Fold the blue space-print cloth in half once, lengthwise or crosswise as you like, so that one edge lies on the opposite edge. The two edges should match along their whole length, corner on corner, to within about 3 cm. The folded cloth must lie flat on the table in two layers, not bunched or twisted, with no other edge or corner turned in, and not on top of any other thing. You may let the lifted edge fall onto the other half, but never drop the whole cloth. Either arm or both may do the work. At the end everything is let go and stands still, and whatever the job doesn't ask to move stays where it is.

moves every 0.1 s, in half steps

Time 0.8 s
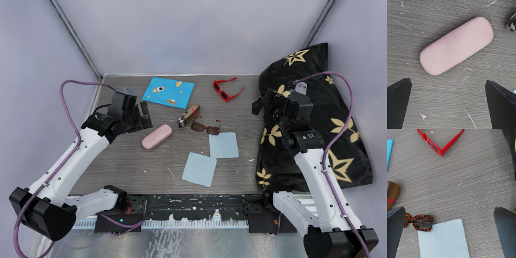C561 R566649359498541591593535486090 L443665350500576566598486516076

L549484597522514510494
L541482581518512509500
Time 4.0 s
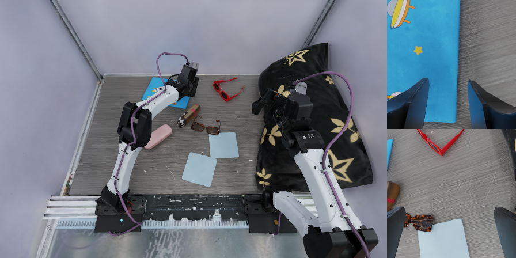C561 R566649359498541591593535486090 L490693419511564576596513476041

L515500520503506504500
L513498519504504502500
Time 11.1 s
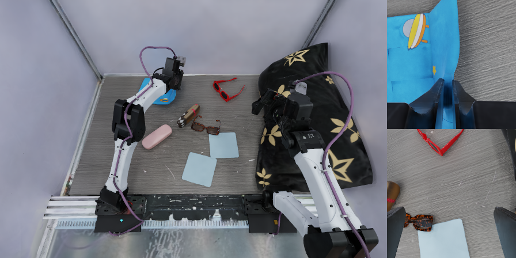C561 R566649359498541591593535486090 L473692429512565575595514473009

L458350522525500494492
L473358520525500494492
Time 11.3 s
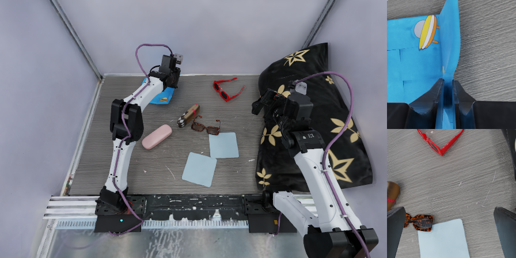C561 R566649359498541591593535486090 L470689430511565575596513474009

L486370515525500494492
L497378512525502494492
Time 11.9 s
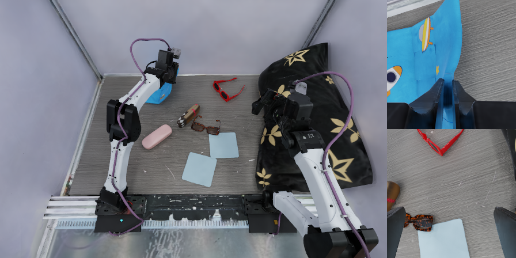C561 R566649359498541591593535486090 L469681431512562578596513474009

L498440510515500496492
L497482505505498498492
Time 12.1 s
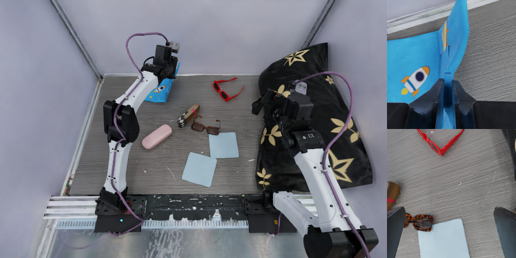C561 R566649359498541591593535486090 L469671432514556582596513475009

L497512505
L496526503
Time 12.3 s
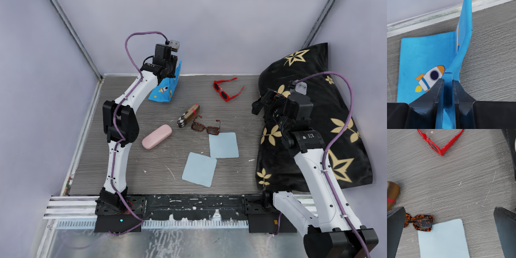C561 R566649359498541591593535486090 L469670432514555582596513475009

L496526503
L496524503
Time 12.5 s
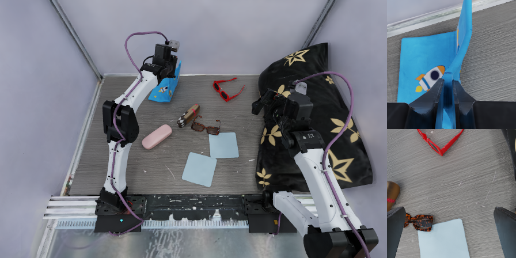C561 R566649359498541591593535486090 L469670432514555582596513475009

L498524504
L499524502
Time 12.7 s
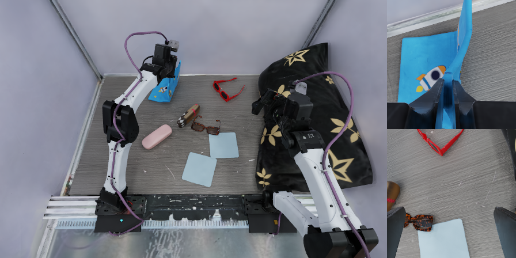C561 R566649359498541591593535486090 L469670432514555582596513475009

L502524501
L502522501
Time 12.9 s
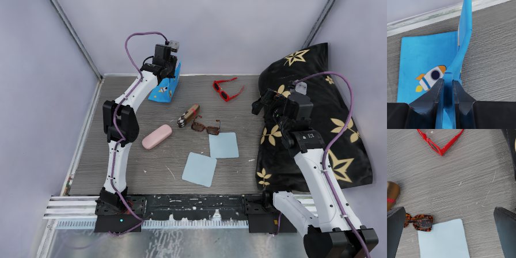C561 R566649359498541591593535486090 L469671432514556582596513475009

L502516501
L502510501
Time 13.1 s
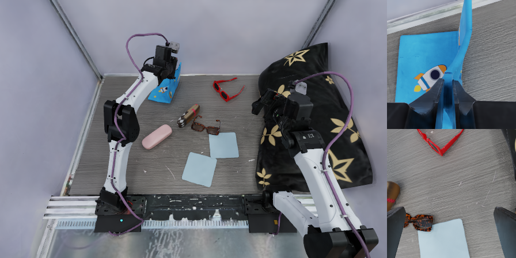C561 R566649359498541591593535486090 L469673432514557581596513475009

hold
hold
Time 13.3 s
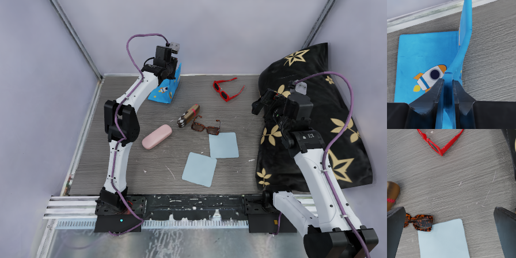C561 R566649359498541591593535486090 L469674432513557581596513475009

L500496500
L500496500
L500496500
L444490507
L387484515
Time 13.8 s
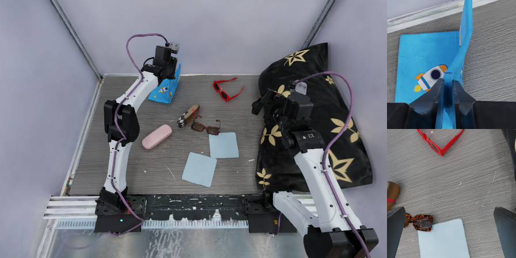C561 R566649359498541591593535486090 L467674433514557581596513475009

L339508521
L318520520
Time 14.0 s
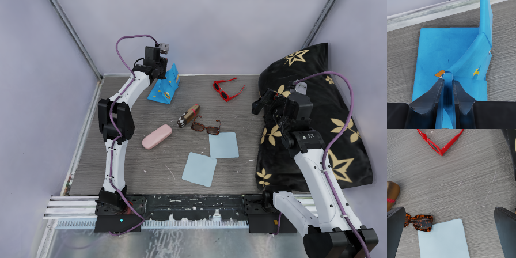C561 R566649359498541591593535486090 L452679436511559580597511479009

L346544511505506503492
L390562508510514502492
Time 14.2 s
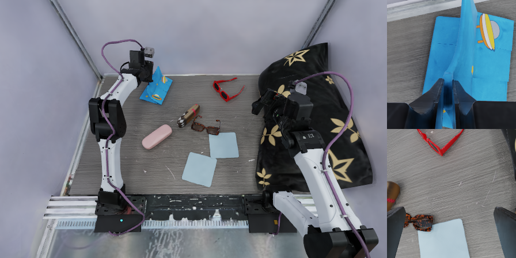C561 R566649359498541591593535486090 L436687436507561579598511482009

L432568508513518502492
L451566514514518502492
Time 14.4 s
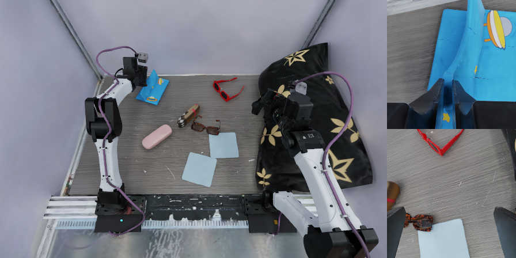C561 R566649359498541591593535486090 L429692437509558581598511482009

L463562513510518502492
L456570508503514504492
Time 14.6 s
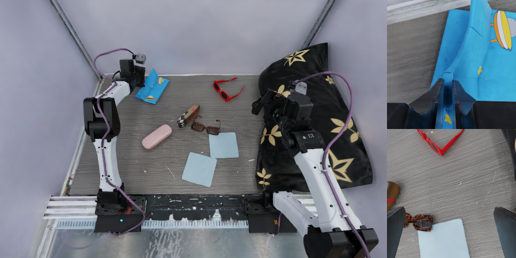C561 R566649359498541591593535486090 L426693439512554583597511479009

L466566502498510504492
L477560492491508505492
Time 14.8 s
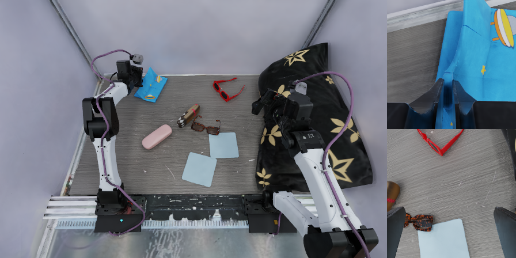C561 R566649359498541591593535486090 L423694441513551585597511479009

L492556483488506506492
L500556480486506507492
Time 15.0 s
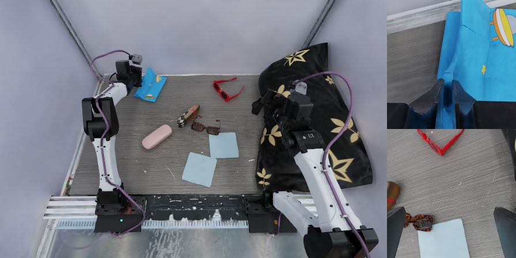C561 R566649359498541591593535486090 L422694441513551585597511478009

L500556480486506507492
L500556480486506507492
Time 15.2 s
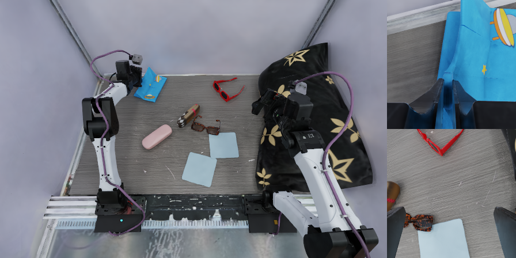C561 R566649359498541591593535486090 L422694441513551585597512478009

L501554479487506505492
L501552479486504502492
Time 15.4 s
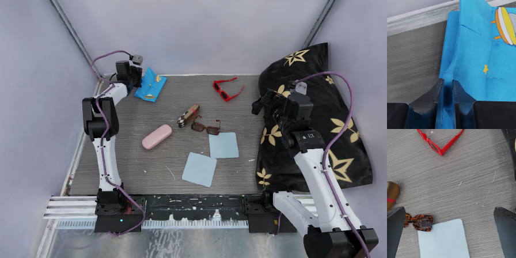C561 R566649359498541591593535486090 L422695442513550586596514477009

L501548479484502501492
L504546478484502501492
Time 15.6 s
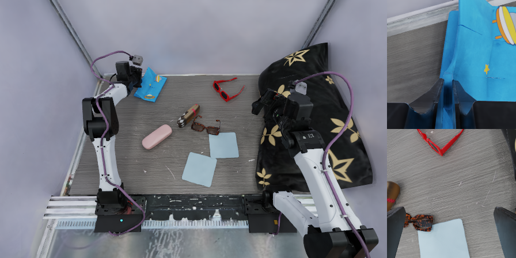C561 R566649359498541591593535486090 L422695442513550586596514477009

L504546478484502501492
L504546478483502499516
L504546478483502499516
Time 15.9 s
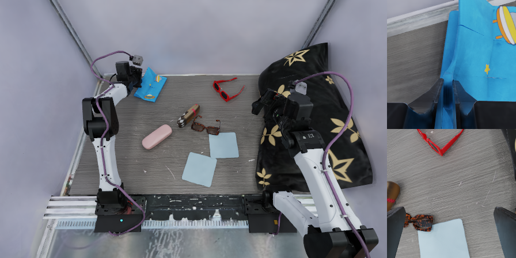C561 R566649359498541591593535486090 L422696441513551585596514476016

L504546478483502499514
L507522486490500498500
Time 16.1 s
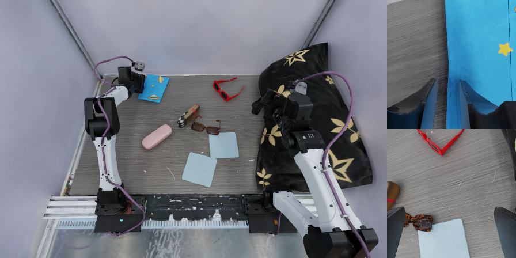C561 R566649359498541591593535486090 L422705438513558580596512475024

L506472505
L506462510507500499500
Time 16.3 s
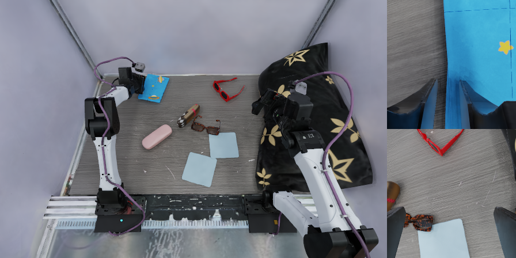C561 R566649359498541591593535486090 L422706437513559580596512475024

L505462509507500499500
L504438506507500499514
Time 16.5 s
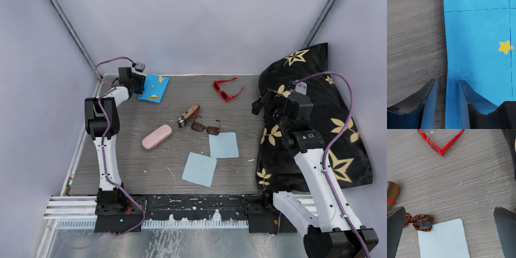C561 R566649359498541591593535486090 L422706437513559580596512475026

L504416502507500499514
L499380488507500499526
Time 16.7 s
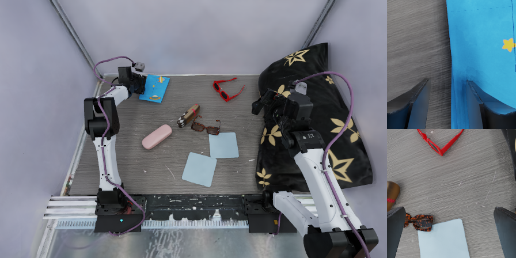C561 R566649359498541591593535486090 L422705436513561578596512474040

L496346480510500498517
L495354491514500498528
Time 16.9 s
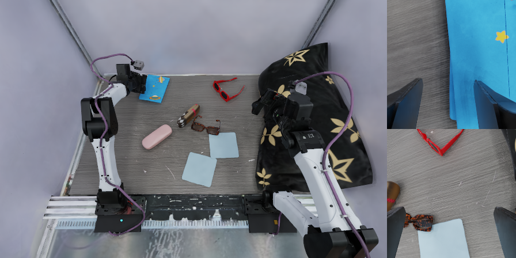C561 R566649359498541591593535486090 L422698433514563577596511474056

L490346480518500500517
L483354465516498499511
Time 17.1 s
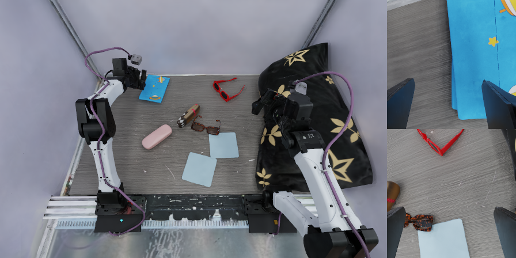C561 R566649359498541591593535486090 L422689432514560579596511474070

L478378452512498499511
L474394448509498500510
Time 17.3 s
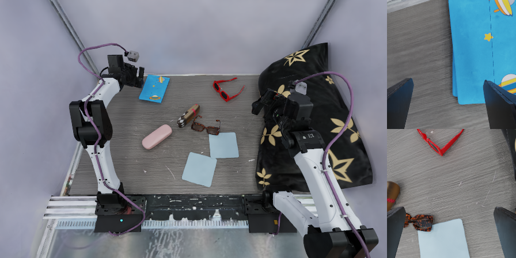C561 R566649359498541591593535486090 L421680428514559579596511474076

L478426467509498500507
L485458486506500501500
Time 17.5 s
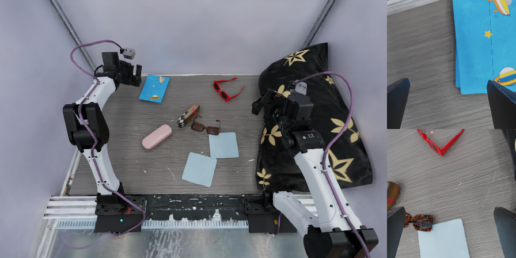C561 R566649359498541591593535486090 L420675425514558580596511475079

L490480498
L493486501
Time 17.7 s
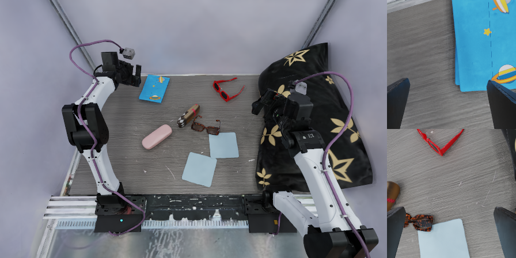C561 R566649359498541591593535486090 L420675424514559579596511475079

L491484505508500502500
L490482506508500502500
